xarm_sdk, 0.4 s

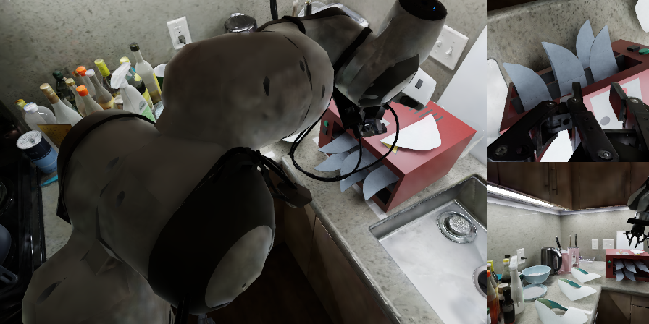R 544 -350 279, 22 7 -97, 94 26 23, 34. Camera -11 -174 862, 60 13 -79, 8 -99 -10
arm.set_servo_cartesian([543.5, -349.7, 279.2, 166.6, -0.5, 105.4])
arm.set_gripper_position(324)

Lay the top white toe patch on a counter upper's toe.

arm.set_servo_cartesian([556.1, -410.9, 267.5, 175.7, -0.4, 100.0])
arm.set_gripper_position(509)
